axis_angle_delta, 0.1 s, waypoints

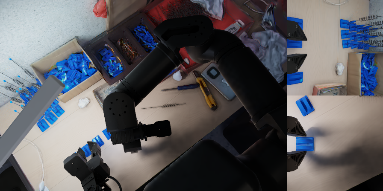R 233 20 28, 0 1 -100, -87 50 0, 32. L 314 167 72, 62 -1 -79, -2 -100 0, 30. Camera 173 17 943, 18 -15 -97, -63 -78 0

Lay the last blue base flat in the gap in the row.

right position: -0.2 -0.1 -1.2; rotation: -0.76 0.64 0.09 0.3; gripper: 3.1
left position: 0.0 0.0 0.0; rotation: 0.71 -0.50 -0.50 0.2; gripper: 3.0
